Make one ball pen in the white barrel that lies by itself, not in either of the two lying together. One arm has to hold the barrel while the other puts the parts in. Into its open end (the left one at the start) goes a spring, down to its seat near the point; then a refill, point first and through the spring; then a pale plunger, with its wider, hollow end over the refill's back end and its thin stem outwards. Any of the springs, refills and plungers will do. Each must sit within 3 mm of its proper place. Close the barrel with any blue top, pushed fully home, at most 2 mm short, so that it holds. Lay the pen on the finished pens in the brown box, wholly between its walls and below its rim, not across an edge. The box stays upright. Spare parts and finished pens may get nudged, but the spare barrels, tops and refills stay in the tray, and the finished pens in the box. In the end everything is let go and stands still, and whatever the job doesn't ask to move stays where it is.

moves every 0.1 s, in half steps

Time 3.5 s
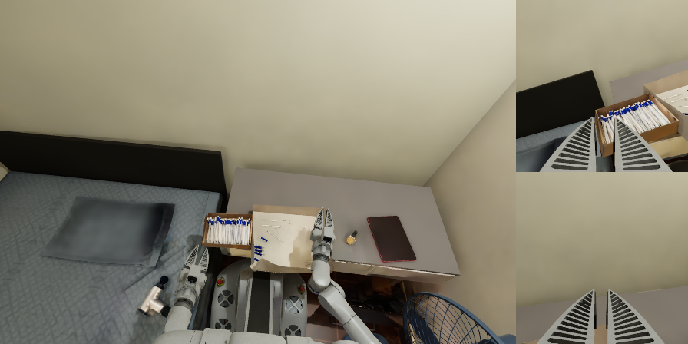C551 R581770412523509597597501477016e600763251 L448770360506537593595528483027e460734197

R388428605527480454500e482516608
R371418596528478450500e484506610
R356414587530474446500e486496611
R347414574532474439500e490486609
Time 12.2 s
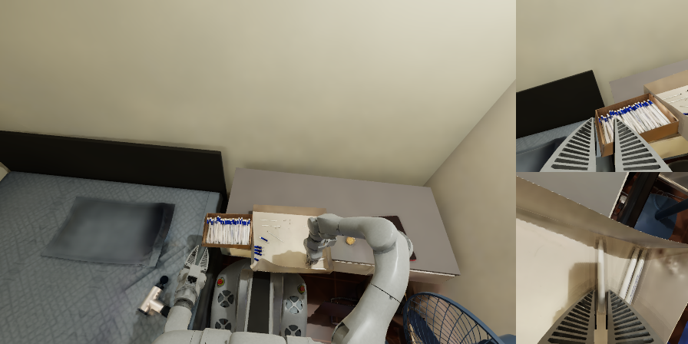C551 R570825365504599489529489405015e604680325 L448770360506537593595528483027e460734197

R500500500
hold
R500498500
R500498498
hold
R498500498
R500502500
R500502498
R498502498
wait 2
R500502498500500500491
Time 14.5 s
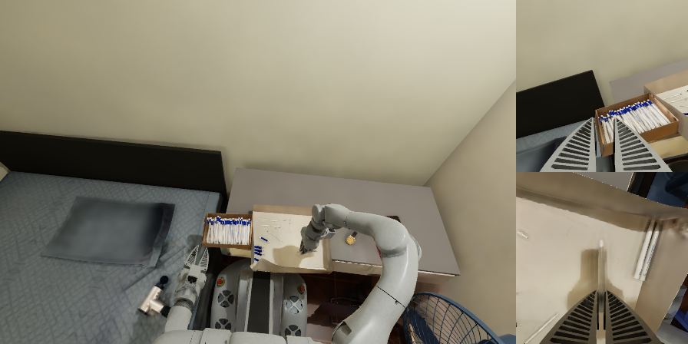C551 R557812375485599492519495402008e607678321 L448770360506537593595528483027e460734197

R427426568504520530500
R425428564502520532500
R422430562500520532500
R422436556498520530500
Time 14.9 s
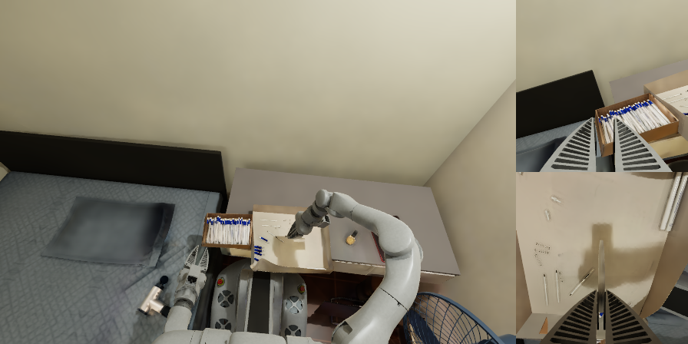C551 R541797389463593498505500400008e608680321 L448770360506537593595528483027e460734197

R420436552498518530500e489508511
R418436550496518530500e487508513
R414432551496516530500
R411434547496516530500
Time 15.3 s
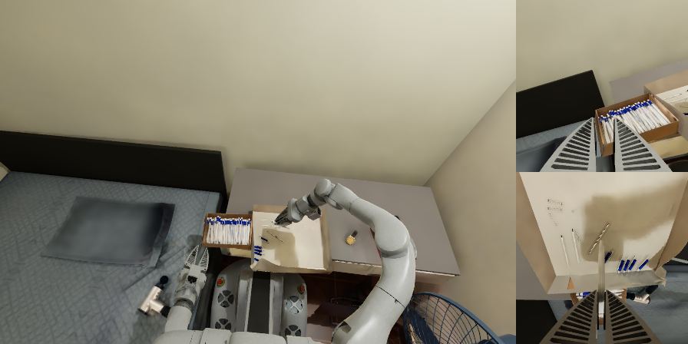C551 R524783399444583502493497400008e606683324 L448770360506537593595528483027e460734197

R413438541494516533500
R411438537494516533500
R410438533492516531500
R406436533492514531500
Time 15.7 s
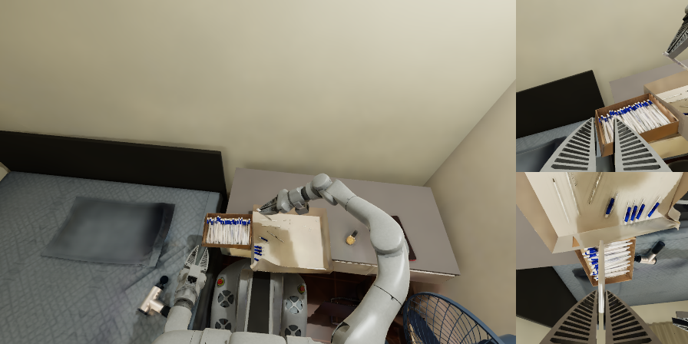C551 R505769407426568506483491402008e603688326 L448770360506537593595528483027e460734197

R412442527492514531500
R413446523490514531500
R437462513492510527500
R458476507494508521500
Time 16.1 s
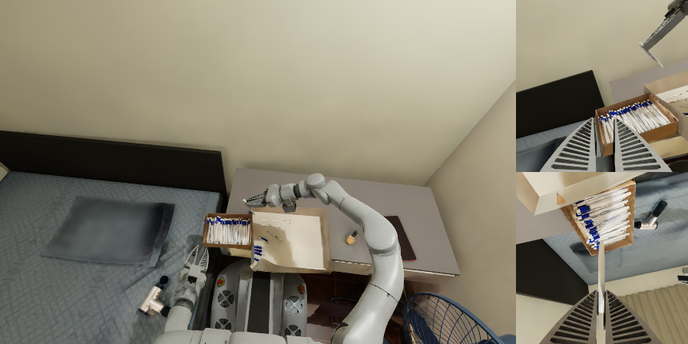C551 R490759411415553509478482404008e600692328 L448770360506537593595528483027e460734197

R482488503497504512500
R494494500
R498494502
R498494502
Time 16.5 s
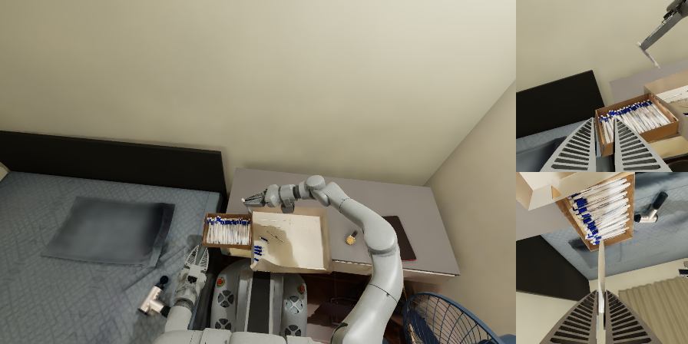C551 R489759411414550510478480405008e600694328 L448770360506537593595528483027e460734197

R498494500
R498496500
R498496500
hold
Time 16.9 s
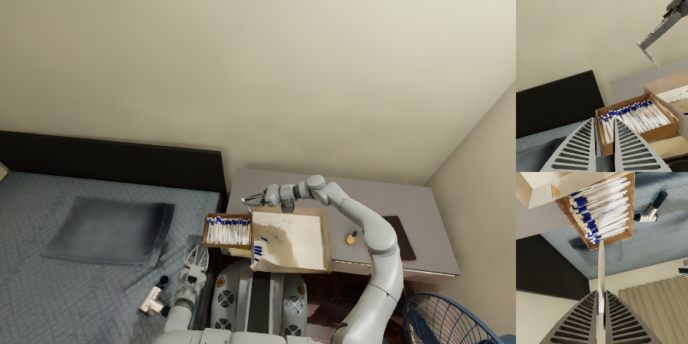C551 R489758411414549510478480405008e600694328 L448770360506537593595528483027e460734197

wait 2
L508500503500502498500e496504502
L531506510501506492500e490514507
L563512517505514484500e481526511
L596518525506522477500e471538520
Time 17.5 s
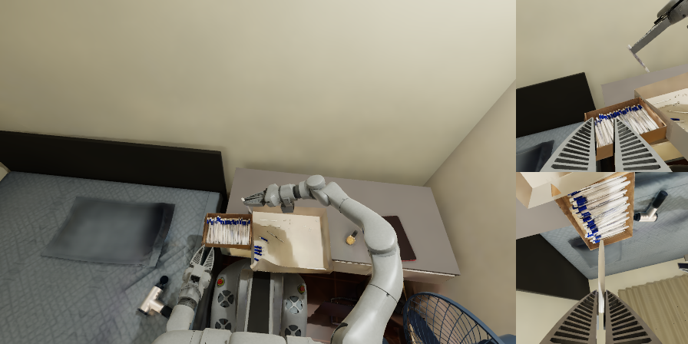C551 R489758411414549510478480405008e600694328 L456772362515535593595520477027e457738199

L621516529508526473500e460550529
L639512530508532469500e453558538
L650510527507536465500e446566550
L650508523507538463500e440568561
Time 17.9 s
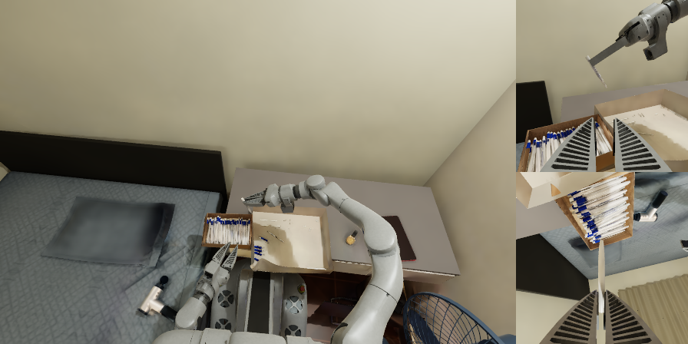C551 R489758411414549510478480405008e600694328 L484776367542524587590499457027e448749207

L644508517505538463500e435568573
L632504516505538463500e432566583
L612504518503538464500e429562596
L586502522502536468500e428556606
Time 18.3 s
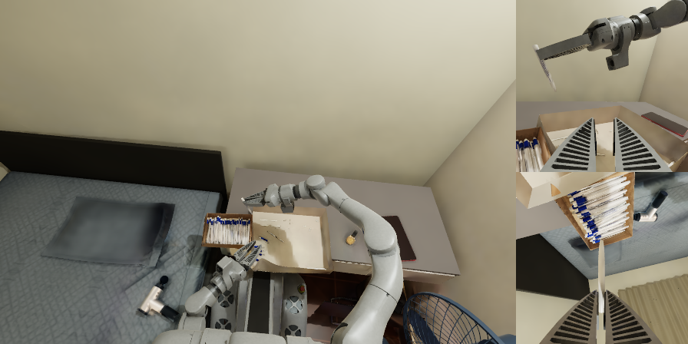C551 R489758411414549510478480405008e600694328 L508778369568508573573476435027e435760223

L556500530500532472500e428544612
L529496542500526474500e431534616
L504494556498522476500e433522617
L481488568498516478500e437510615
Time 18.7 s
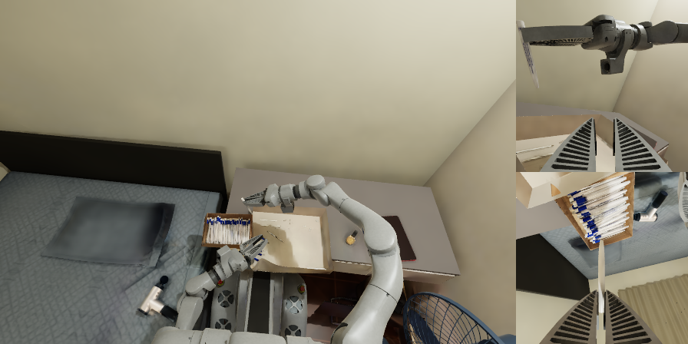C551 R489758411414549510478480405008e600694328 L513778377580495560554461425027e421766244

L458478577499510482500e440500609
L442472585499506484500e446490602
L432466587501502486500e451484594
L426460586501500488500e458480583
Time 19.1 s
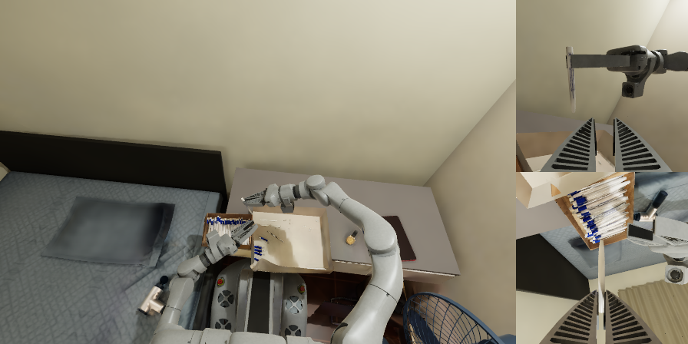C551 R489758411414549510478480405008e600694328 L501773393580486558546453425027e411765263

L432458575501498490500e465478569
L437460565503496492500e472480556
L452470550504496494500e481484542
L470478530e490490525
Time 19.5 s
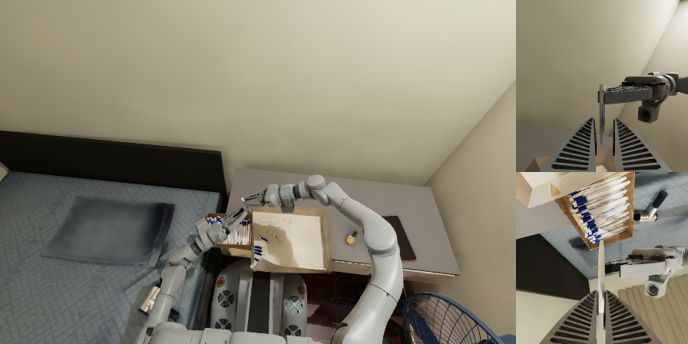C551 R489758411414549510478480405008e600694328 L490767404578481559545451425027e406761272

L489488513e495496512
L496492504
L498496500
L500496500
L500496500
L500496500
hold
L509494507
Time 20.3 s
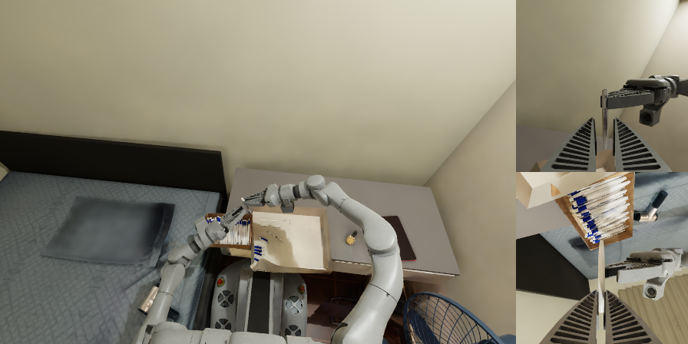C551 R489758411414549510478480405008e600694328 L489766405578481559545451425027e405761274

L515492513
L515494513
L513498511
L513502509
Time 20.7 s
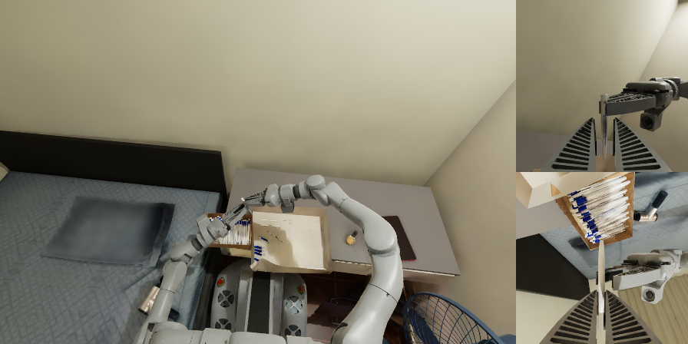C551 R489758411414549510478480405008e600694328 L492764408578480559545452425027e406761276

L513504507
L513504507
L513504507
L513504507
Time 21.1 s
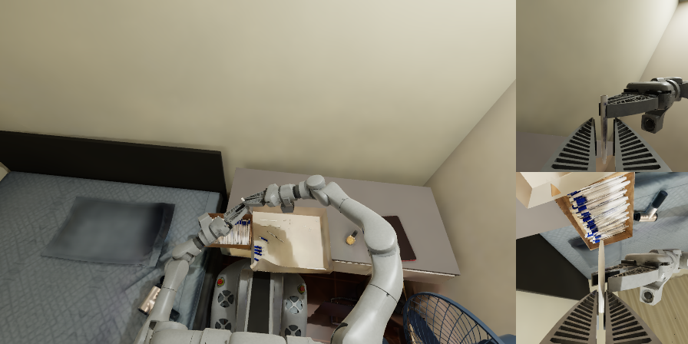C551 R489758411414549510478480405008e600694328 L493763409578480559545452425027e407761277

L510504505
L508506503
L506506502
L504506500
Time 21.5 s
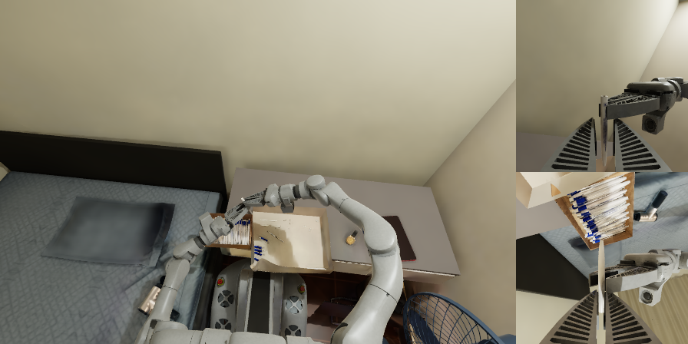C551 R489758411414549510478480405008e600694328 L494763410578480559545452425027e408762278

L504506500
L502506500
L502506500
L502504500
hold
L502502500500500500479
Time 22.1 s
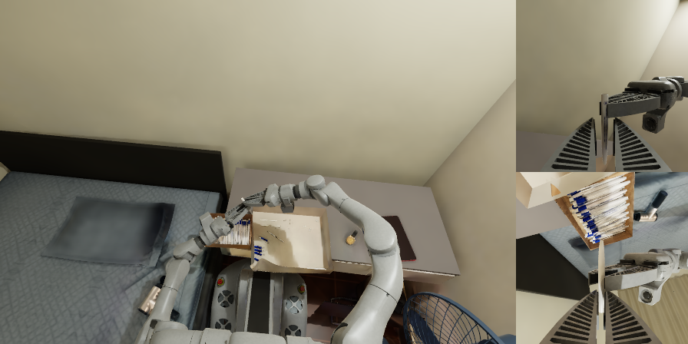C551 R489758411414549510478480405008e600694328 L495764410578480559545451425020e408762278

L502502500500500500479
L500500500500500500494
hold
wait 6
R500500500500500500505
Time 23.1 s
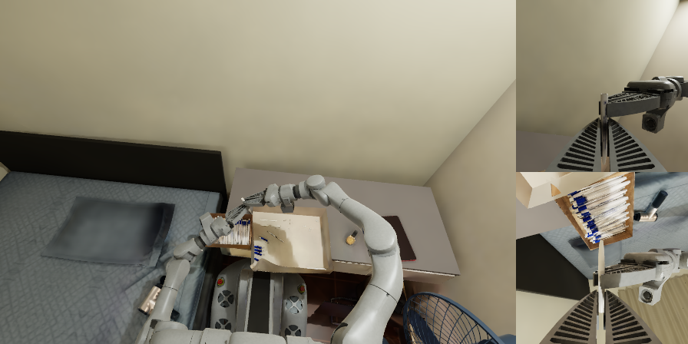C551 R489758411414549510478480405008e600694328 L495764409578480559545451425009e408762278

R500500500500500500505
hold
hold
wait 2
R526482496
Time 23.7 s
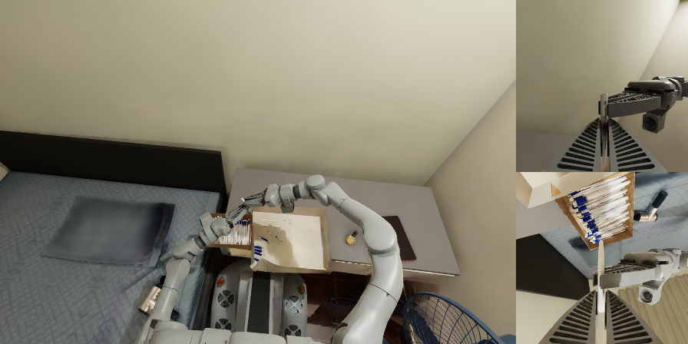C551 R489758411413549510478480405012e601694328 L495764410578480559545451425009e408762278

R552464494
R568454495
R572456495
R546474497
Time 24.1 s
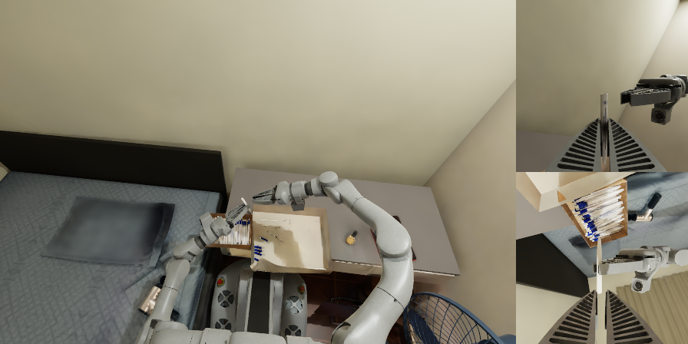C551 R500750410413548510478480404012e606690324 L495764410578480559545451425009e408762278

R520492500
R506504500
R506506500
R504502500
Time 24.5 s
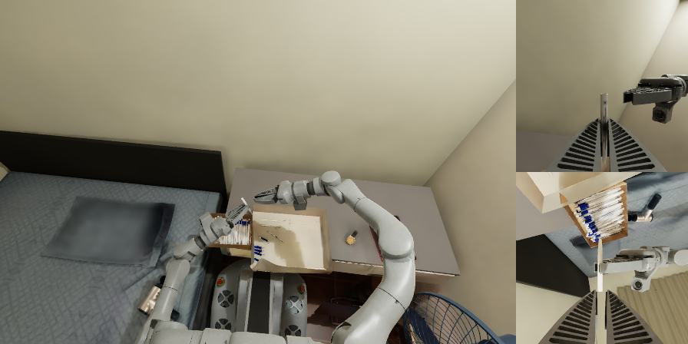C551 R501749409413549510478480405012e607689323 L495764410578480559545451425009e408762278

hold
R506528502499500492500e494500504
R518602501502494474500e475504518
R540686501504486450500e451510536
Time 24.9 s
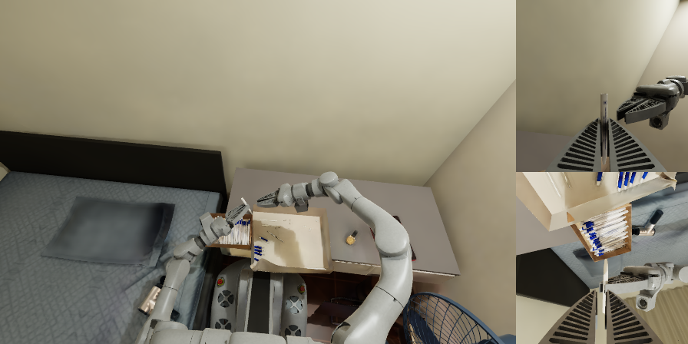C551 R506764409421561508478484404012e604690326 L495764410578480559545451425009e408762278

R566738499511478431500e425518548
R593744505516468421500e410522551
R610714518522458416500e397528548
R605662540528452420500e395528540
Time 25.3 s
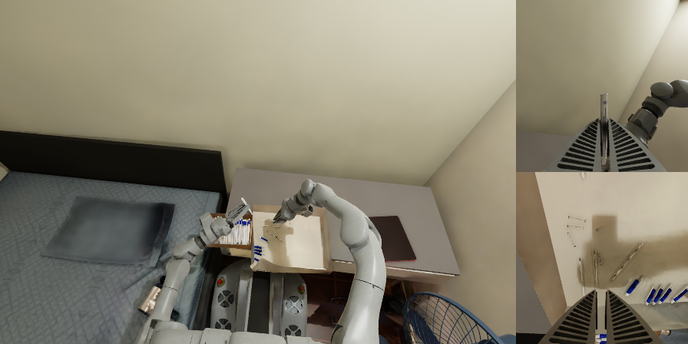C551 R530810412466594505497504400012e587693334 L495764410578480559545451425009e408762278

R586606554527454430500e404526529
R553556558524460446500e419522518
R519524543516472469500e449516510
R497510516505488490500e476508504
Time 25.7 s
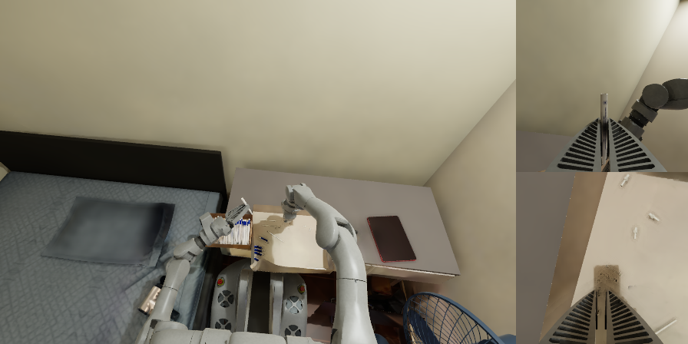C551 R542820422497599514523515404012e574697338 L495764410578480559545451425009e408762278

R490506501
R490506497
R490504497
R492504495
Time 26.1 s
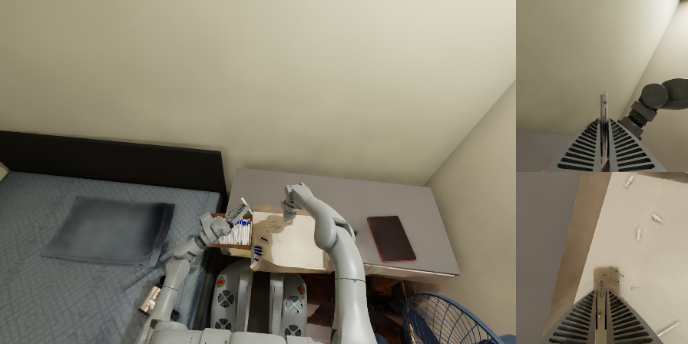C551 R542820422497599515524515404012e573697338 L495764410578480559545451425009e408762278

R492506495
R494504496
R496502498
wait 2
R498502502
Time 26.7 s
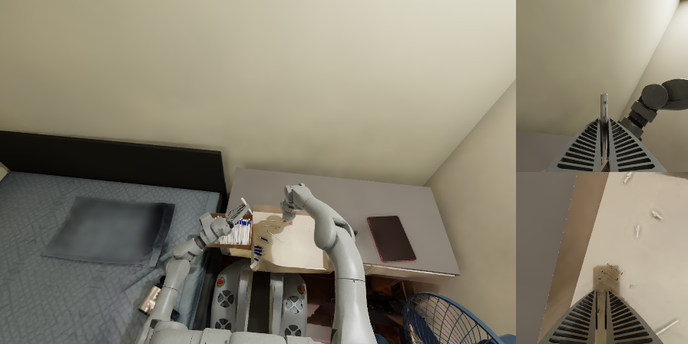C551 R541821422496599514524514404012e573697338 L495764410578480559545451425009e408762278

R496504502
R496506502
R498506502
R498506500
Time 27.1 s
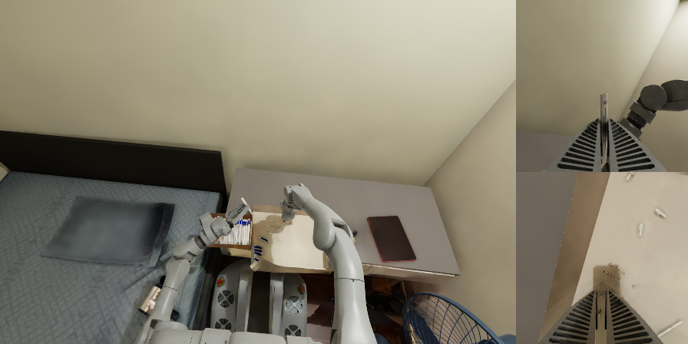C551 R541822422496599514524515404012e573699338 L495764410578480559545451425009e408762278

R498506500
R498506500
R498506500
R498506500
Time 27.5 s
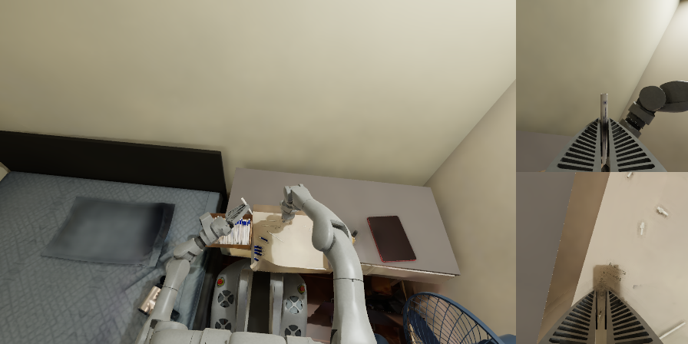C551 R540823423496599514524515404012e572700338 L495764410578480559545451425009e408762278

R498506500
R500506500
R500502498
hold
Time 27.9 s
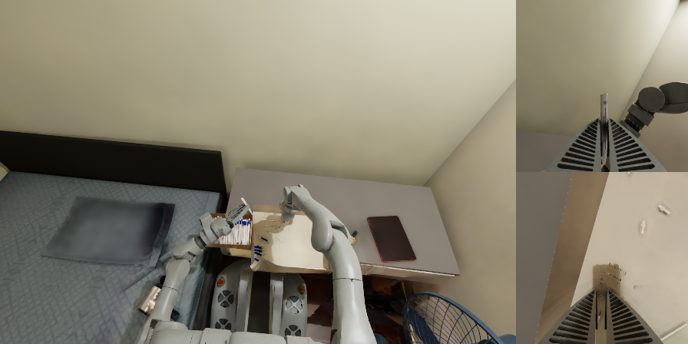C551 R540824423496599514524515404012e572701338 L495764410578480559545451425009e408762278

hold
hold
hold
R502500502502500498495
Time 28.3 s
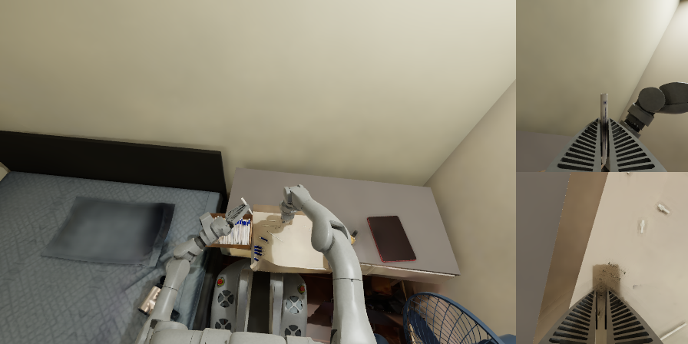C551 R540824422496599514524514404011e572701338 L495764410578480559545451425009e408762278

R502504502502500498495
R502504504
R502504502
R502504500
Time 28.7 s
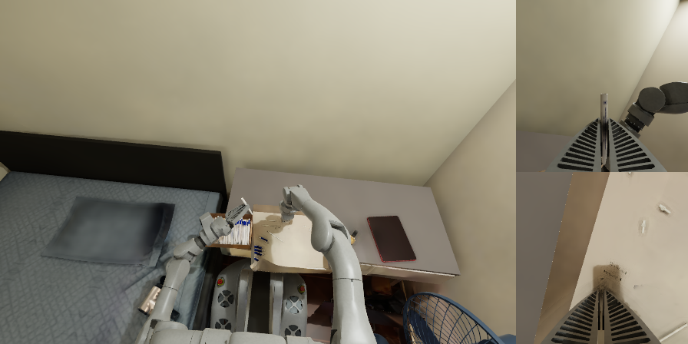C551 R540824423497599515524515404005e571701338 L495764410578480559545451425009e408762278

R502504500
R502504500
R502504500
R502504500
hold
hold
R502502500
hold
hold
hold
hold
R500502500
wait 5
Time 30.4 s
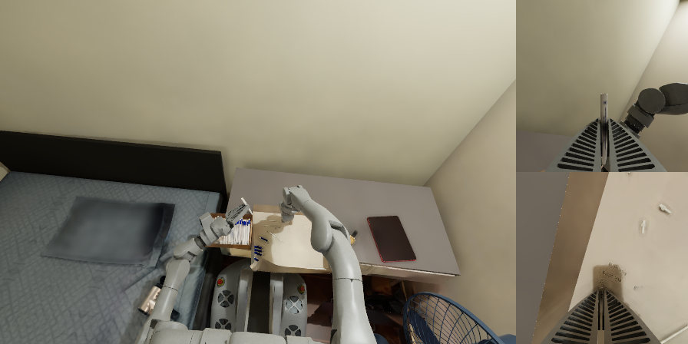C551 R540825423497599515524515404005e571702338 L495764410578480559545451425009e408762278

R500502500500500500495
R500502500500500500495
hold
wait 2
R496486496500502504497
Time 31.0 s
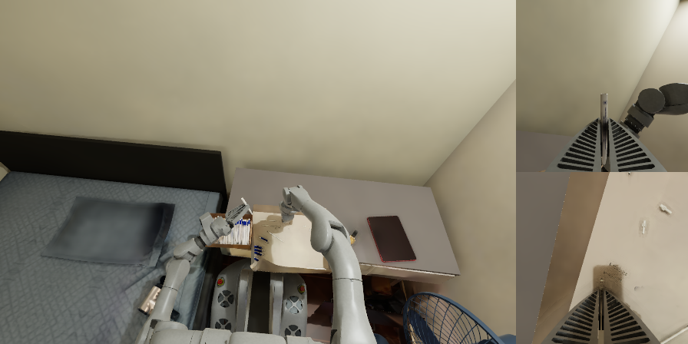C551 R540825423497599515524515404003e572700338 L495764410578480559545451425009e408762278

R491470493501504508497
R475434490504512520497
R461404493506518528497
R457386491506522532497
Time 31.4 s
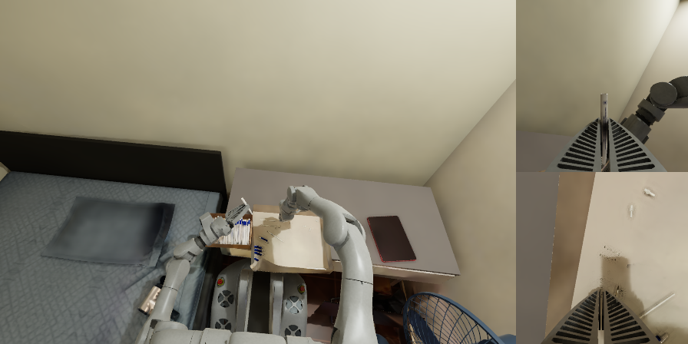C551 R534814419484597517513520403003e580688336 L495764410578480559545451425009e408762278

R451382492507522534497
R449384490505522534497
R445386490503522534497
R443388490503520534497
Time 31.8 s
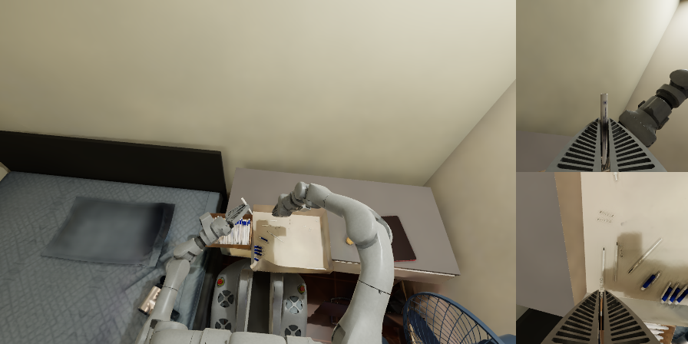C551 R523793416465591523494522403003e591675331 L495764410578480559545451425009e408762278

R441390492501520536497
R437392493499520536497
R435394493499518536497
R431396493499518534497
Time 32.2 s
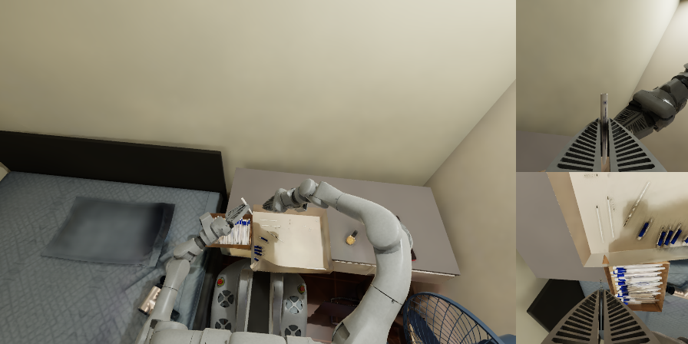C551 R510773414447580528476517405003e599670325 L495764410578480559545451425009e408762278

R427398495497518536497
R424402498495516537497
R422406500495514537497
R418414502495512537497
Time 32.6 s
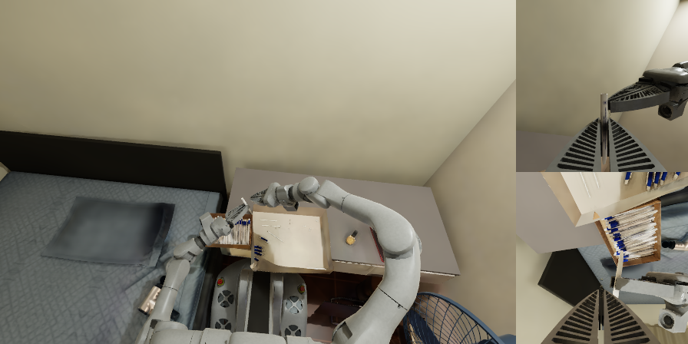C551 R495754414433567532462506408003e603670323 L495764410578480559545451425009e408762278

R416422504493512537497
R438448503492510531497
R458468501494506527497
R478484502497504516497
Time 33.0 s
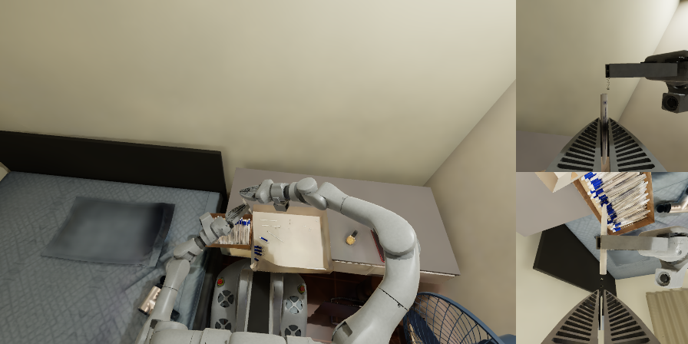C551 R484746415423554534457494410003e604673323 L495764410578480559545451425009e408762278

R490490501498502506497
R494490498
R494490498
R496492498
R496492500
